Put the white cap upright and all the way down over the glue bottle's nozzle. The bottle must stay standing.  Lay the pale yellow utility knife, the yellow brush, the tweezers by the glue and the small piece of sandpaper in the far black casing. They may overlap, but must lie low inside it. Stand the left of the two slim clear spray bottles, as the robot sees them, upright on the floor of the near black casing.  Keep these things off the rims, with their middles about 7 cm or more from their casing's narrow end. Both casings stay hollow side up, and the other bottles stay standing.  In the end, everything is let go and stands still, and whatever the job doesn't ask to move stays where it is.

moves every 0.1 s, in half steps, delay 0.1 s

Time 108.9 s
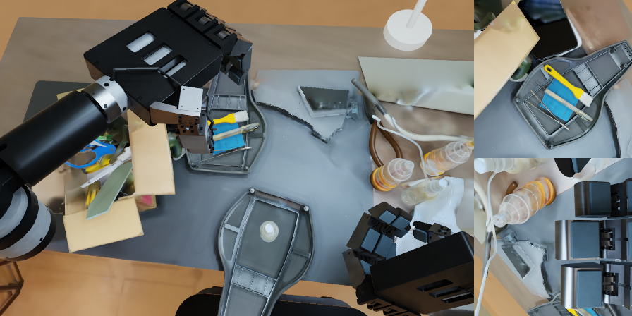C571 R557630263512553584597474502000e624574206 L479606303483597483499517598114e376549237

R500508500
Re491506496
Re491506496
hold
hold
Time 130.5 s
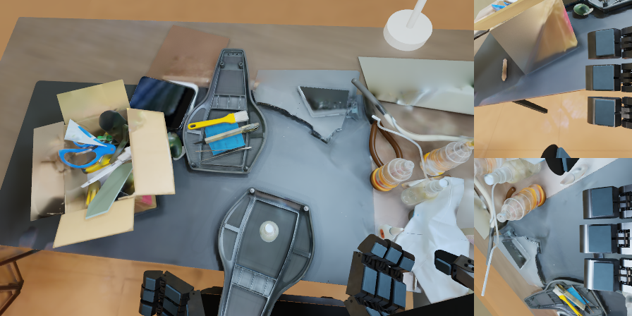C571 R555618250512553584597474503027e627576202 L444639226429550550565518574041e372551235

hold
hold
hold
hold
hold
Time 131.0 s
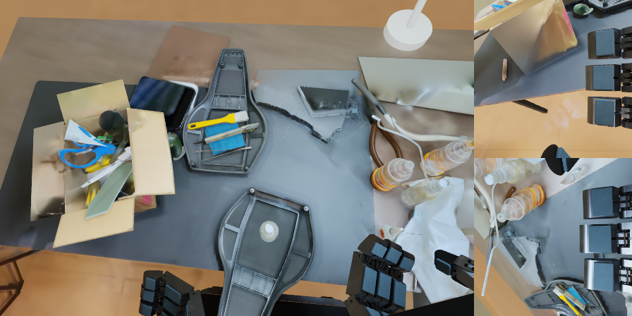C571 R555618250512553584597474503027e627576202 L444639226429550550565518574041e372551235

hold
hold
hold
hold
hold
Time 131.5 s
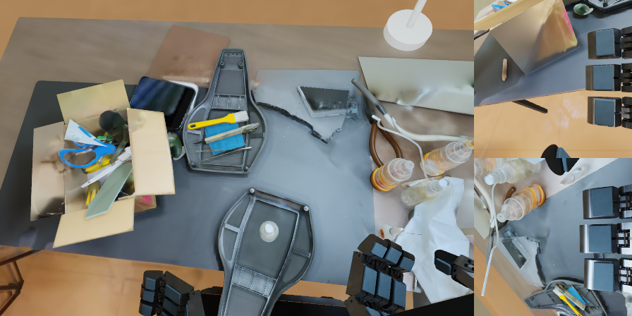C571 R555618250512553584597474503027e627576202 L444639226429550550565518574041e372551235

done
